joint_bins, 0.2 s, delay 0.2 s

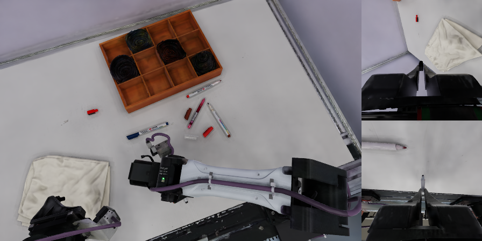R joints 61 114 81 -58 0 54, 138 7 45, -2 -1 -100, 14 -99 0, 8. L joints -27 33 39 -47 -14 73, 216 281 199, 76 -11 -64, -65 0 -76, 11. Camera 152 4 755, 26 -9 -96, -34 -94 0

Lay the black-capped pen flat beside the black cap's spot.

120 119 117 134 117 114 0 108 137 120 148 126 128 0
